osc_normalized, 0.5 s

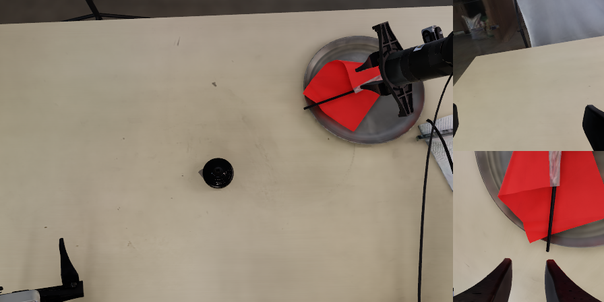R 487 -253 151, 29 40 -87, -85 -30 -42, 25. L 176 329 192, 95 19 -23, 13 -96 -25, 100. Camera 85 20 903, 33 -1 -94, -3 -100 0

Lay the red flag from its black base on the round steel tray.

done
